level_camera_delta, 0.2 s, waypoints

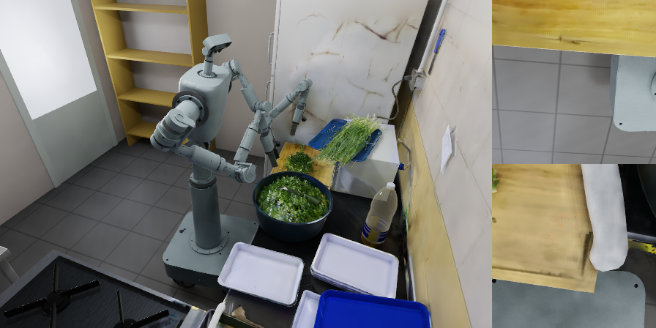R 158 878 1317, 34 93 -15, -18 -10 -98, 88. L 296 870 1650, -17 98 3, -25 -1 -97, 88. Base. Head -17 49. Camera 1045, 0 56 83, 100 0 0

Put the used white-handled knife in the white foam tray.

R486576492495495493499 L500500500500500500500 B500500500 E501500
